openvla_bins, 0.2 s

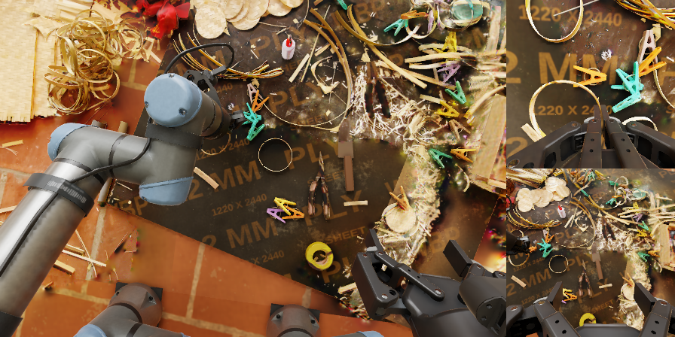R 189 87 330, 11 -47 88, 99 12 -7, 88. L -66 -98 691, 17 0 99, 93 -35 -16, 3. Camera 763, -6 -1 -100

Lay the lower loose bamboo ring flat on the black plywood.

128 128 128 128 128 128 255 147 157 148 124 123 137 0
